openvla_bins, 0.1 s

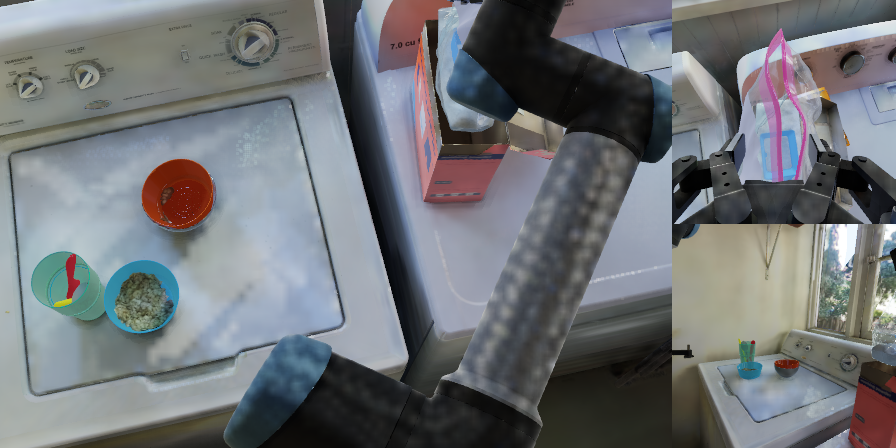R 200 -295 1028, -1 -15 99, 100 3 2, 56. Camera 1274, 0 -35 -94

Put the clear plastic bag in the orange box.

128 131 135 128 128 128 53
